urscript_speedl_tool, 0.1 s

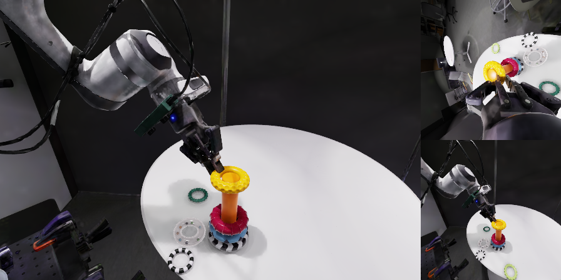R 10 306 423, 50 76 -41, -61 65 46, 23. Camera 503, 0 48 88, 100 0 0

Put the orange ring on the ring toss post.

speedl(in_tool([-0.004, 0.080, 0.096, -0.02, 0.02, 0.03]), a=5)
rq_move(255)
